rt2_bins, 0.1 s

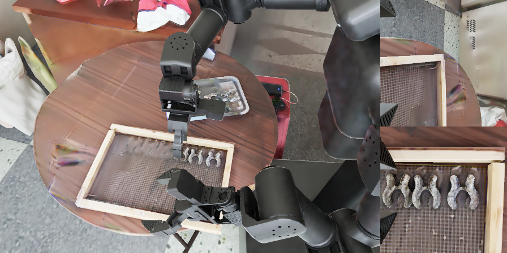R 422 -7 46, 0 0 -100, 8 100 0, 61. L 480 222 133, 80 -14 -59, -17 -99 2, 108. Camera 347 520 846, 5 -61 -79, -100 -8 0

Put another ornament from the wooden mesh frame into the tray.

0 128 128 126 128 128 127 96 128 128 128 128 128 128 0
